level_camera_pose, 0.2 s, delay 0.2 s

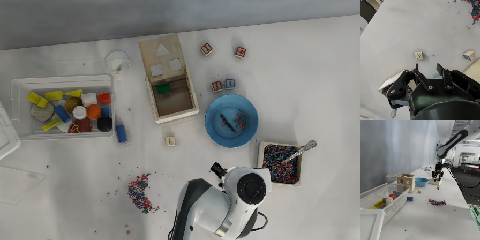R 144 1206 -102, -4 100 -1, -79 -2 61, 62. Camera 1301, 0 100 7, 100 0 0
R536801225496600499421498561062

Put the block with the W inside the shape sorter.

R538804219500600501418499557061
